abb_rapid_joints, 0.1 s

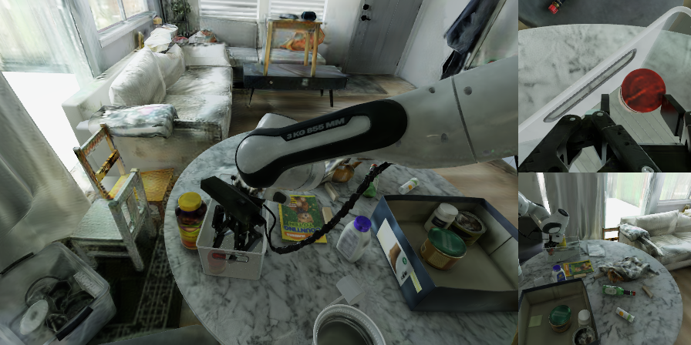R joints 7 49 12 -80 27 127 78, 680 299 62, -11 50 -86, 99 16 -3, 54. Camera 366 465 595, 61 -49 -63, -60 -80 5
MoveAbsJ [6.9,48.9,11.7,-79.5,27.3,127.4,77.6], vmax, fine, tool0;
g_MoveTo 53.7;

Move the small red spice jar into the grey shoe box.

MoveAbsJ [7.8,50.4,11.4,-78.6,27.1,129.7,77.7], vmax, fine, tool0;
g_MoveTo 54.2;
